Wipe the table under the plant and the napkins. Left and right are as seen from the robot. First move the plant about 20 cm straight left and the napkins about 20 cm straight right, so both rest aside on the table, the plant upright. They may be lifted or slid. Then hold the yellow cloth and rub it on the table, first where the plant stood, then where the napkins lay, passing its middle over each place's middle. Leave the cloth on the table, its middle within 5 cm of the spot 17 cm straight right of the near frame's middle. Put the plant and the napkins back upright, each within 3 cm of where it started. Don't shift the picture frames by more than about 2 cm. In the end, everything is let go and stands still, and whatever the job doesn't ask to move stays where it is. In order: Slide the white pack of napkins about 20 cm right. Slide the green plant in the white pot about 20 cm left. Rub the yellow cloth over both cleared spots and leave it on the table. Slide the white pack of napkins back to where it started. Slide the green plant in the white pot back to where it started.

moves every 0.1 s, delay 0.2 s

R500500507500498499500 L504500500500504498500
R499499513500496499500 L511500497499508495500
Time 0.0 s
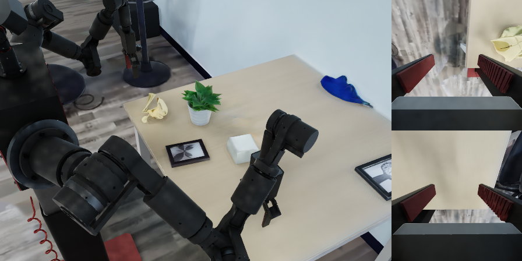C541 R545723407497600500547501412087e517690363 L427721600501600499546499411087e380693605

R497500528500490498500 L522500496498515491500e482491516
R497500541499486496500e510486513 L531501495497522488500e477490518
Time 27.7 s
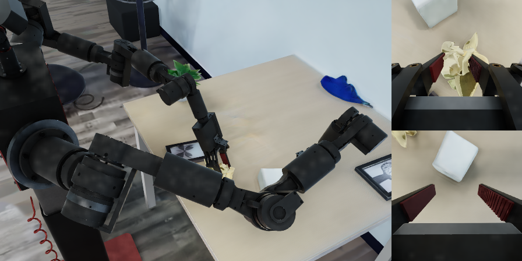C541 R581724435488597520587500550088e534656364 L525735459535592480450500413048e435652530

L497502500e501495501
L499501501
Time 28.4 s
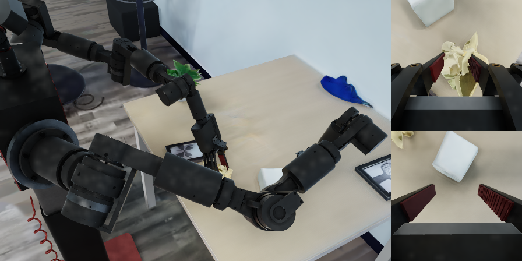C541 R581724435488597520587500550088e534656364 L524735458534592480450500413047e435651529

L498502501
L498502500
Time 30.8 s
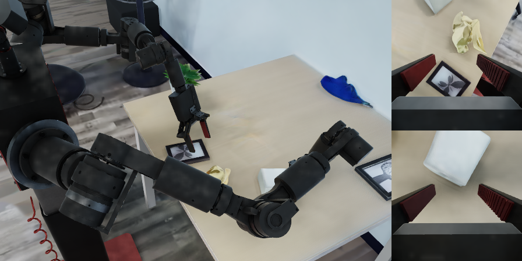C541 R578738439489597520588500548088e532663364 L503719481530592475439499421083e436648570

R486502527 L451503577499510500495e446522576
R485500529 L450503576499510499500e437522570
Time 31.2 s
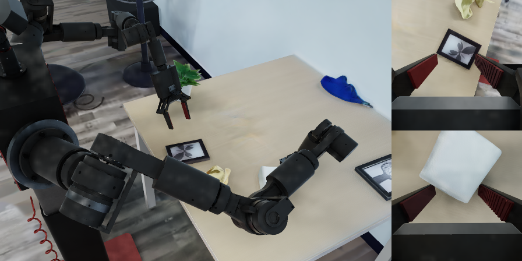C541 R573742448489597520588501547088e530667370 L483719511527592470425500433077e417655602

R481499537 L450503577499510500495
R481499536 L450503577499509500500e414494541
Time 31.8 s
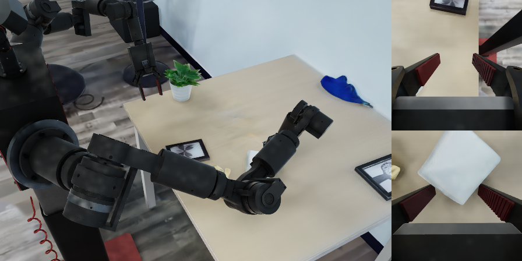C541 R561742470489597520588500547088e526668386 L451721560521589460410502456067e362650632

R481499536 L485519573485485491500e419495489
R481500535 L493522569481480490500e433532478
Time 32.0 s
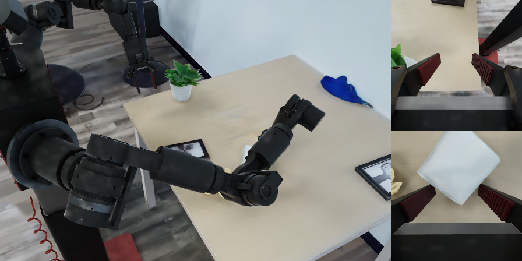C541 R557742478489597520588500547088e525668392 L446722574528584453411504454067e344645633

R486499527 L500523560478478489500
R490499519 L507521552478478487500
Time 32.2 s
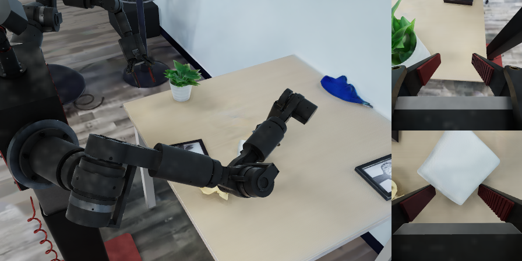C541 R555742483489597520588500547088e523667396 L446725585538577449416506446067e333646631

R495500509 L519518536480481486500
R498500503 L528517523482484486500
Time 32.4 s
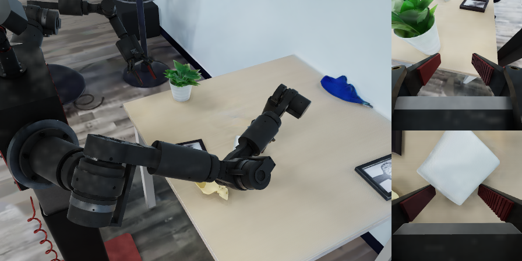C541 R552742488489597521588500548088e522666400 L447729597553565445425505434067e323657626

L538513508485487486500
L542511500488489487500
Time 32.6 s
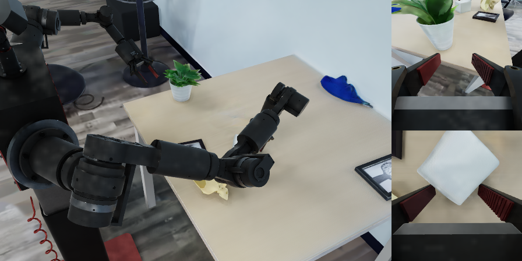C541 R551742489489597521588500548088e521666401 L451733604565552445435503424067e321669620

L532507496492493491500
L521505496494496495500e513527483
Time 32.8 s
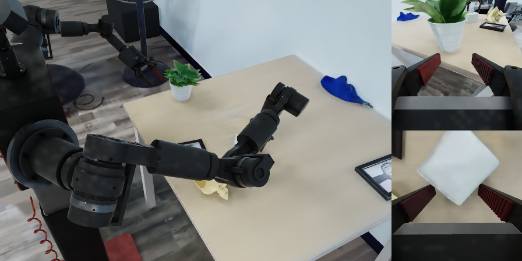C541 R551742489489597521588500548088e521666401 L459736605574540446441501419067e323679615

L510502498497498497500e507516489
L504501499
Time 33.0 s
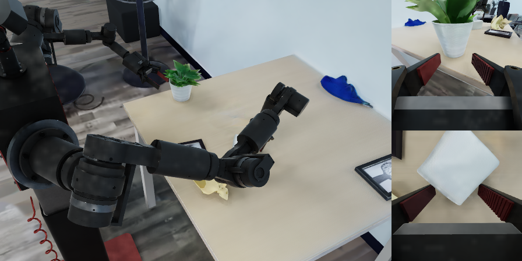C541 R551742489489597521588500548088e521666401 L465737604579533448445500417067e326686611

hold
hold
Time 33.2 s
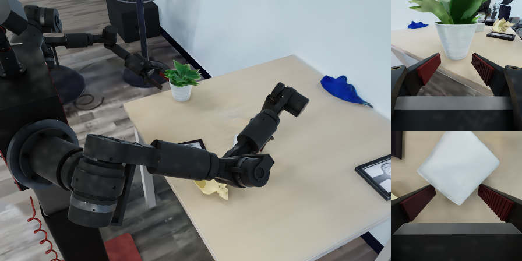C541 R551742489489597521588500548088e521666401 L467737604580531448446499416067e328689609

hold
R504497494 L504501498
R507494487 L509503495
R510481481 L516504490
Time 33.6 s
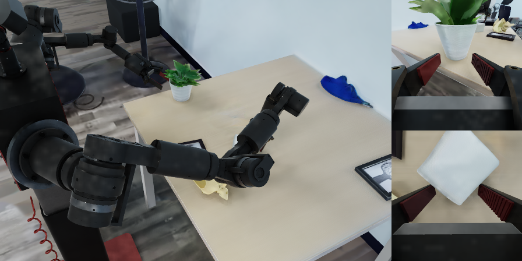C541 R551742489489597521588500548088e521666401 L467737604580530448446500416067e328689609

R511469479 L521506486
R513458479 L522507484
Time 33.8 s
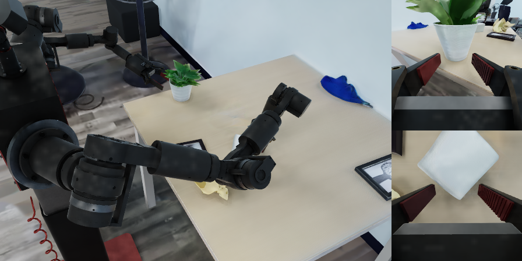C541 R553740486489597520588500548088e522666399 L469738603580530448446500416067e329690609

R512453479 L523507483
R510463485 L522505477
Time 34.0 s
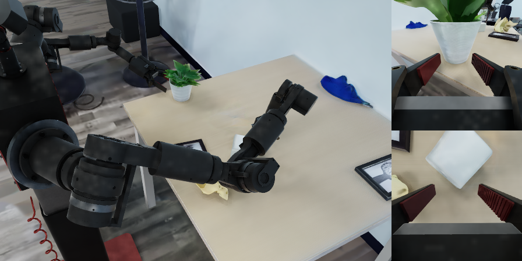C541 R555733481488597520588501548088e525664396 L473739600580530448446500416067e332691608

R507476491 L521502471
R503488496 L519501466
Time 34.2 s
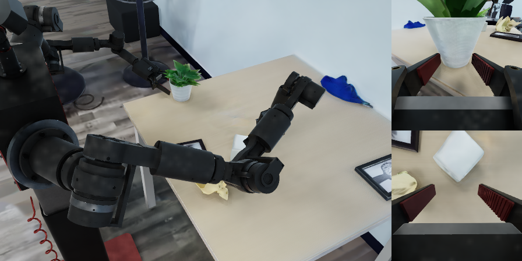C541 R557724478489597520588500548088e527661394 L478741596580530448446500416067e335693608

R501497498 L518501465
L518500463e508511488
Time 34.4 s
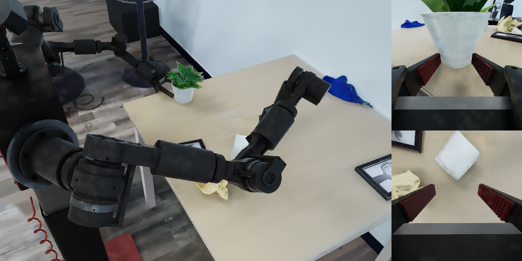C541 R558720476489597520588500548088e528659393 L482741590580531448446499416067e336694606

L518500463e509512488
L518499463
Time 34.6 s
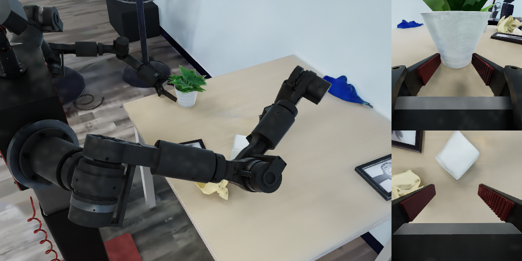C541 R558720476489597520588500548088e528659393 L485742583580531449446499416067e338696605

L518500464
L518500464
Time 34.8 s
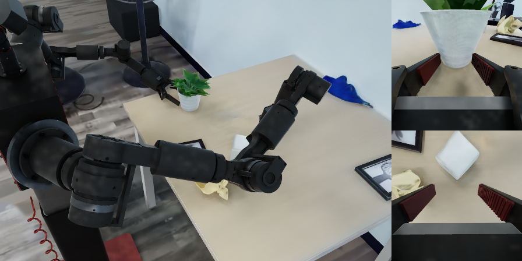C541 R558720476489597520588500548088e528659393 L489742576580531449446499416067e339698603

L518499463
L517499465
